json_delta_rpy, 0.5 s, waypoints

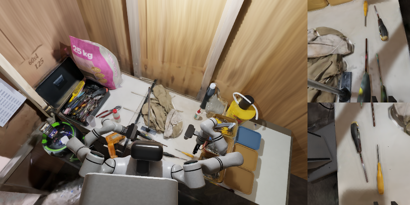R 209 -317 134, -16 5 -99, 91 -37 -17, 27. L 284 70 88, 10 -53 -84, -93 26 -27, 25. Camera -180 -49 1373, 51 3 -86, 8 -100 2

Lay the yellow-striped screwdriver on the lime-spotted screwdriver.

{"right": {"position": {"x": -0.1, "y": 0.1, "z": -0.2}, "rotation": {"roll": -0.1, "pitch": 0.0, "yaw": 0.0}, "grip": 0.43}, "left": {"position": {"x": 4.5, "y": 120.4, "z": 109.2}, "rotation": {"roll": 19.3, "pitch": 4.7, "yaw": 17.6}, "grip": 0.39}}
